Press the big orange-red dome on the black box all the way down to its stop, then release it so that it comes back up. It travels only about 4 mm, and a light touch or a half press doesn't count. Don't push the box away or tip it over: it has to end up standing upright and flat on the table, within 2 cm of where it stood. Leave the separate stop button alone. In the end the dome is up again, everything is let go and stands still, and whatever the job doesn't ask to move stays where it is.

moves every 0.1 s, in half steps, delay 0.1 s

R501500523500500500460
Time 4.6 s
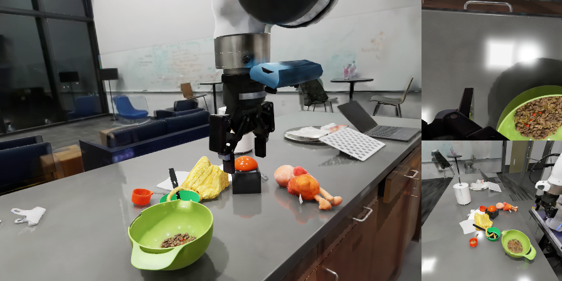C514 R512541362501600504429504430088e614452301

R503500544500500500460
R506500589500500500460
R508500628500498500460
R509502658497498500460
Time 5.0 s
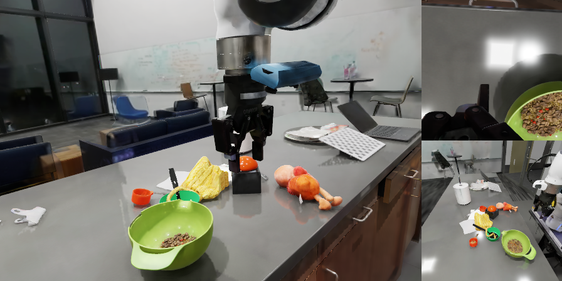C514 R513541367501600505428504431063e612451302

R506504673496498499460
R504506679496498499460
R501508679497498498460
R500512681497498498469
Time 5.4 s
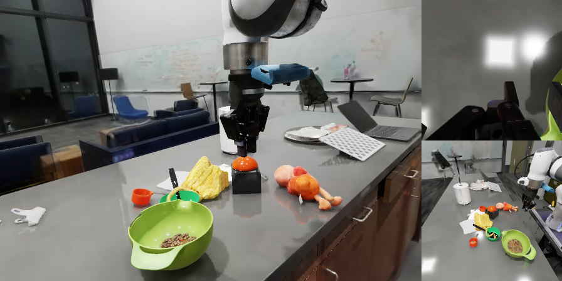C514 R516542390500600503428502431027e603448311

R500514681497498498478
R500518681500496497487
R502520682500496497500
R502526682
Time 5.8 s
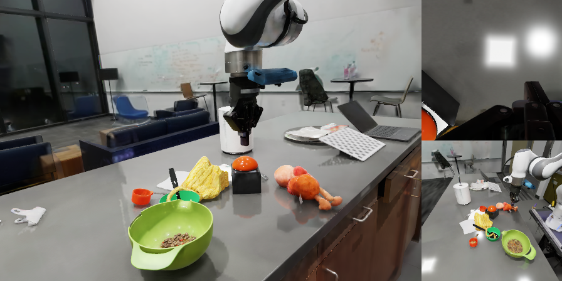C514 R517544415499600502428501431000e592446325

R502530682498496499500
R503536678
R500540671
R497540647
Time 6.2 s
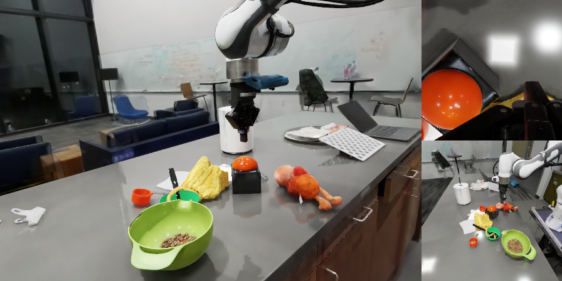C514 R520549438500600501428501431000e582448341

R492540626497498500500
R489530595
R488522572
R489508546
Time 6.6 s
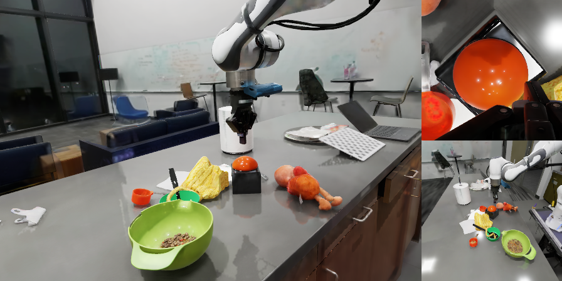C514 R521555454501600501428501430000e576453353

R490498528
R493492517
R495490511
R498494506
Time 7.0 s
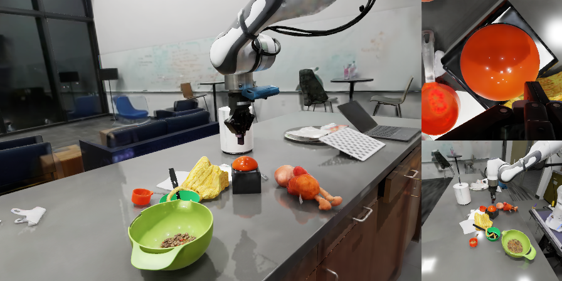C514 R519557459501600501428501430000e573455357

hold
hold
hold
hold
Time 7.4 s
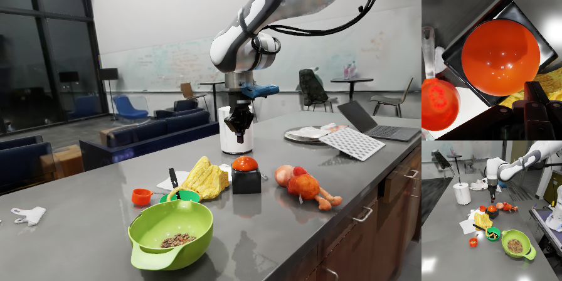C514 R519556460500600500429500430000e573455358

hold
R510510510
R522520520
R523538523
R520550524
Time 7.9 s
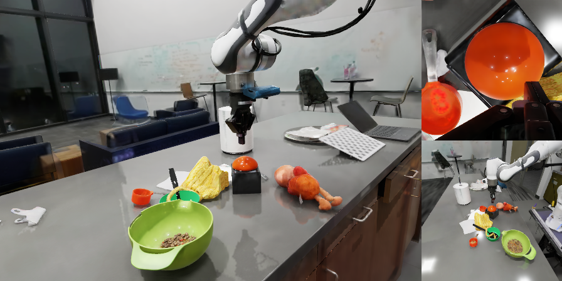C514 R521558460500600499429500430000e573456359

R509560519
R500564514
R496556509
R495546504
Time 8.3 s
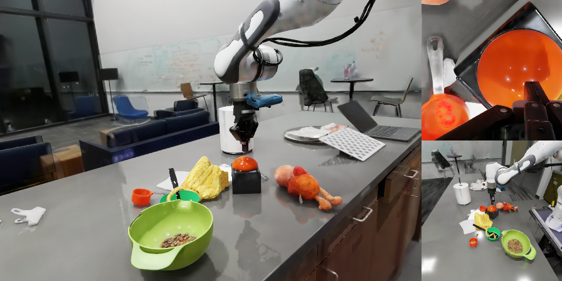C514 R523565462501600498429499430000e572458362

R497532500
R497522500
R498514499
R498512499
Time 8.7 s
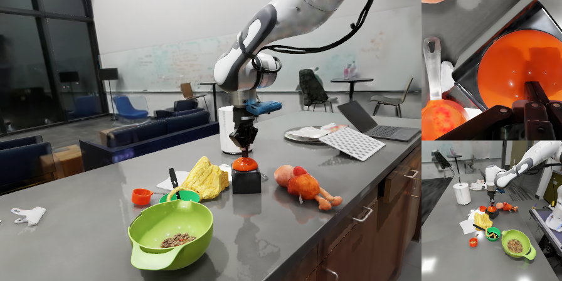C514 R523570463501600498429499430000e570459364

R498512499
R498512499
R498512499
R498510496
R499510494
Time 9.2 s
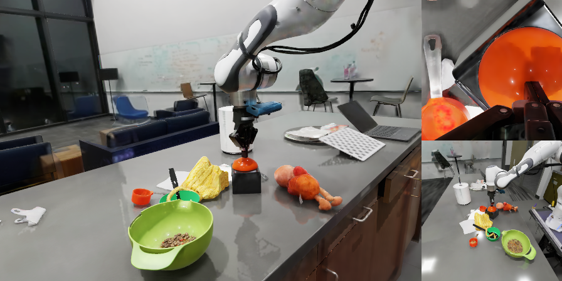C514 R523570464500600499429500430000e570459364

R500510493
R500510493
R500510493
R500510493
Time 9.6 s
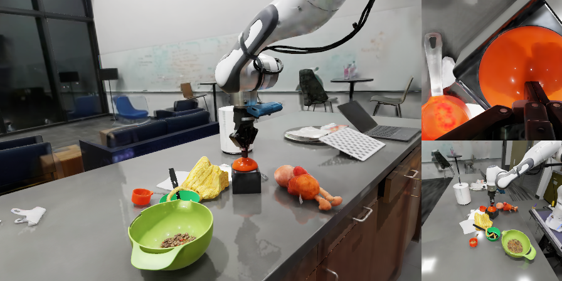C514 R523570464500600500429500430000e571459363

R500510493
R500510493
R500480493
R500450493
R500410493498500499540
R500374493498500499540
R500362493497500498540
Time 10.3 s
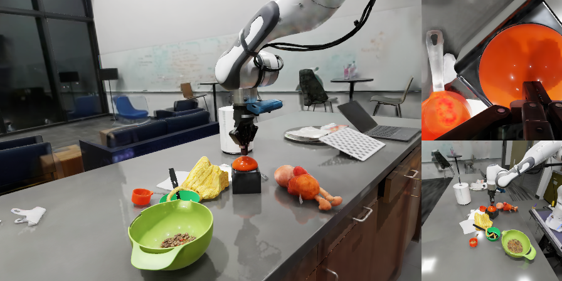C514 R523566464499600501429500430007e572458362

R503368492497500498540
R506406492498500496540
R507442493496500495540
R509470494496500495540
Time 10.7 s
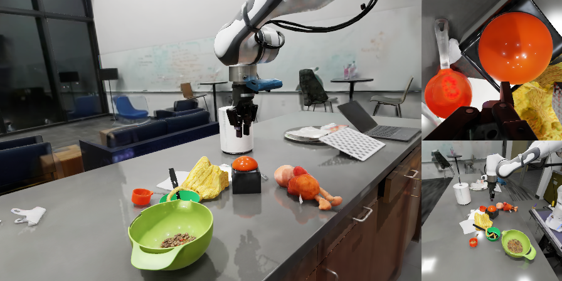C514 R522552464498600501429499430037e574455358

R508480496496500495540
R507482497497500493534
R507482497497500493526
R507482500499500494517
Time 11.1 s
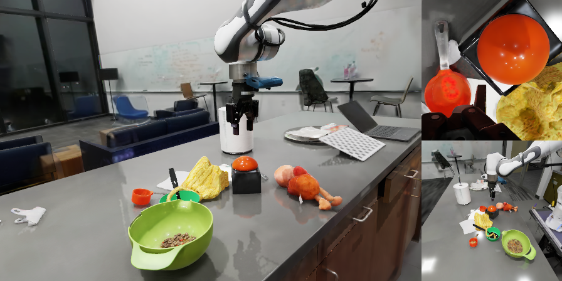C514 R522550463498600500429499430075e574455357

R506486502501502496509
R503492502
hold
hold
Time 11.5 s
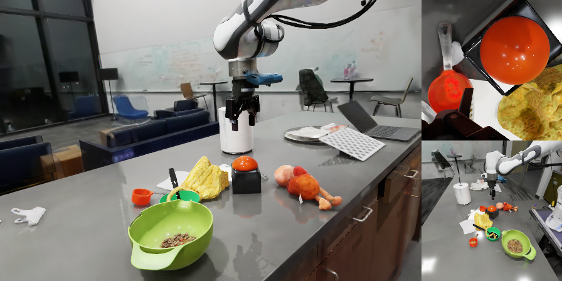C514 R523548463500600500429500429088e574455357

hold
hold
hold
hold
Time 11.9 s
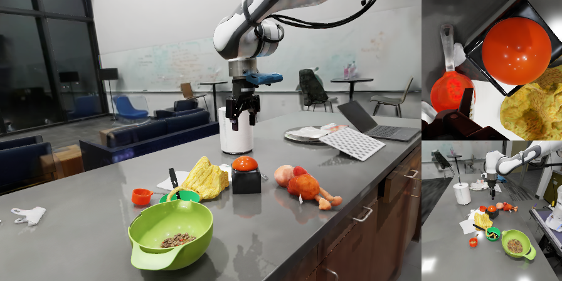C514 R523548463500600500428500430088e574455357

hold
hold
hold
hold
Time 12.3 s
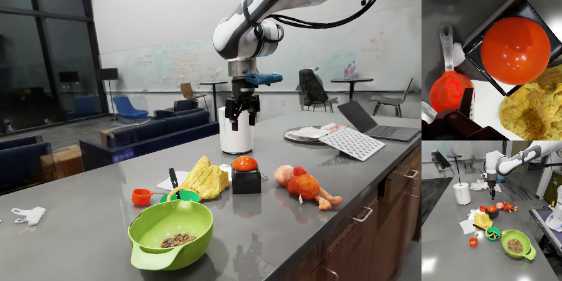C514 R523548463500600500428500430088e574455357

hold
hold
hold
hold
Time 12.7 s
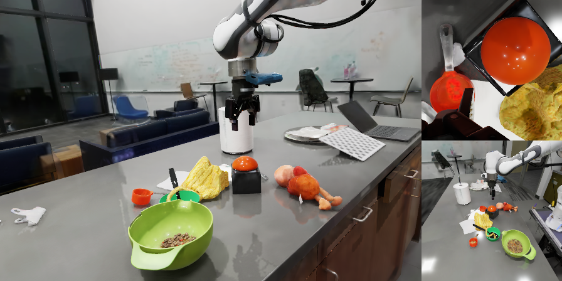C514 R523548463500600500428500430088e574455357

hold
hold
hold
hold
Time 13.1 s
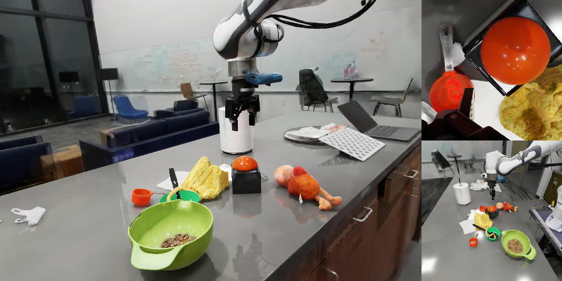C514 R523548463500600500428500430088e574455357

done
